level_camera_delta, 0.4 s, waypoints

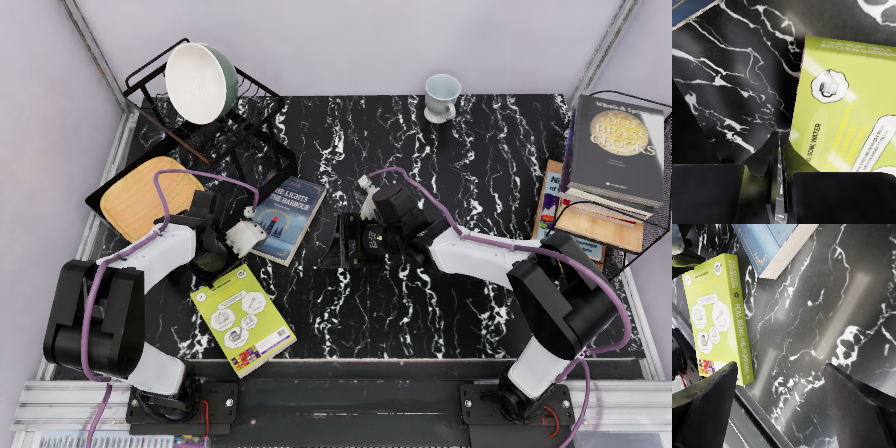R -8 886 431, -74 62 27, 68 66 33, 69. L -268 950 421, 7 98 20, 65 11 -75, 0. Camera 975, -1 86 50, 100 1 0

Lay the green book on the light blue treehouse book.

R424507467484484537500 L500500500500500500500
